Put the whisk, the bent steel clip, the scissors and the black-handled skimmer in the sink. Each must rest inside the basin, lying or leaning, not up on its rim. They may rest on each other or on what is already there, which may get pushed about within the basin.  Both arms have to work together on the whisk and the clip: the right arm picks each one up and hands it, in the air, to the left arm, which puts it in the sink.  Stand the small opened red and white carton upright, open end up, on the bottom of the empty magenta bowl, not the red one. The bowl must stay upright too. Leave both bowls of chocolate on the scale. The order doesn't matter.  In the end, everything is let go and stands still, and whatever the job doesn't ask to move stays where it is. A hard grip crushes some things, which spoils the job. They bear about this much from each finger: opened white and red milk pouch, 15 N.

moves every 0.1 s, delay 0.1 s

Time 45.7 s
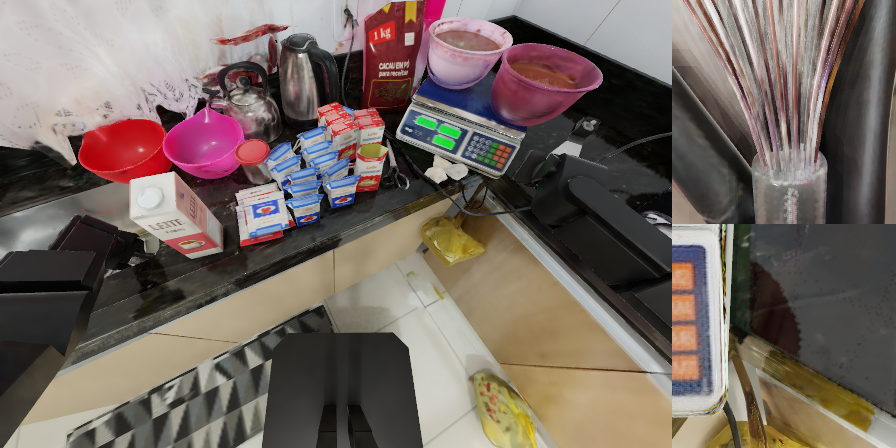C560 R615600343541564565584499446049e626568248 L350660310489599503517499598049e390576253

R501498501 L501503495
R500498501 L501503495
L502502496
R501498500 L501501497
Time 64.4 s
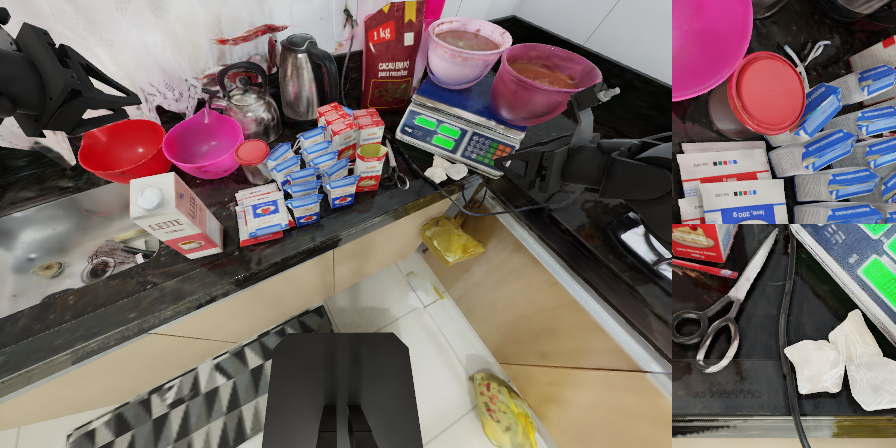C560 R577576329463557573590501544051e638554228 L430548329529568568586451513032e373547250

L571487516505517509507
L569499516504519512510
L568507517503520513507
L560517518501519514511
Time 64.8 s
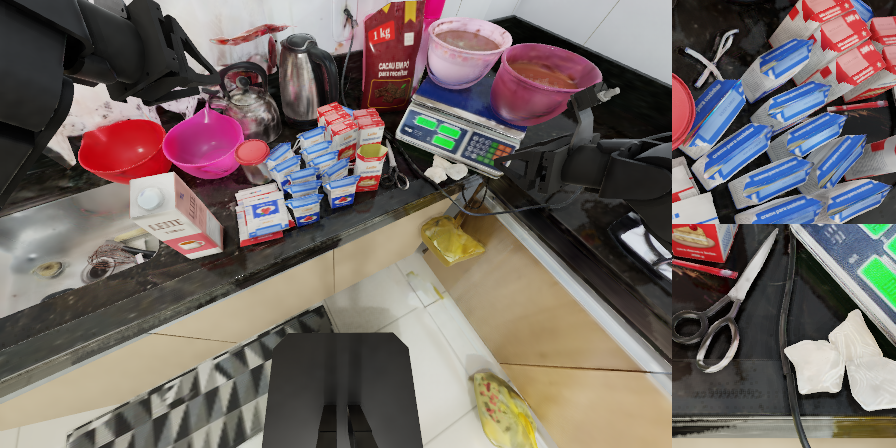C560 R577576329463557573590501544051e638554228 L455546335535567565592462490042e381543271

L553522521501518515508
L546528520500517516511
L544530521500516516507
L542530521500516516511
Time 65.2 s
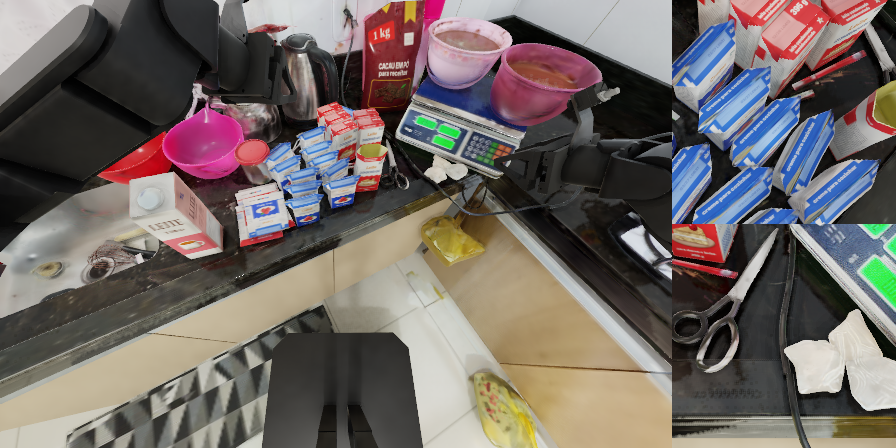C560 R577576329463557573590501544051e638554228 L480556341537574556590485459056e396540289

L542531522500516516508
L539529522501515515511
L538528522501514515507
L525520518501509511507
